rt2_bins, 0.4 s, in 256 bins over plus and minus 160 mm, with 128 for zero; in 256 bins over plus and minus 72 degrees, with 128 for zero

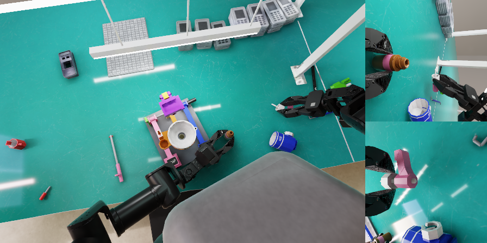R 363 -405 53, 28 49 -83, -77 63 11, 29. L 302 -173 24, 48 -84 -26, -87 -50 1, 30. Camera 168 51 861, 27 -6 -96, -21 -98 0

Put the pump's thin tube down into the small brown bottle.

0 128 128 128 128 128 128 255 128 128 128 128 128 128 255
